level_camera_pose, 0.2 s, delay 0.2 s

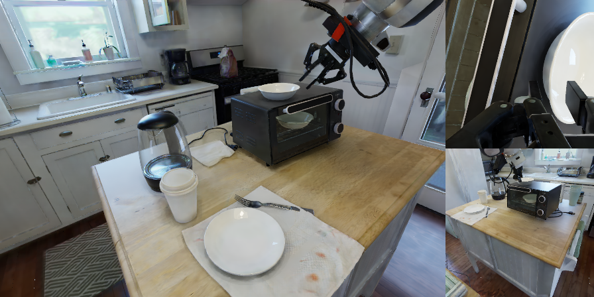R 248 142 682, -53 75 38, -58 -66 48, 29. Camera 407, -3 46 89, 100 7 0
R562536421447575538442434548029

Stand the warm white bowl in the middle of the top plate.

R562535422447575540440434546028
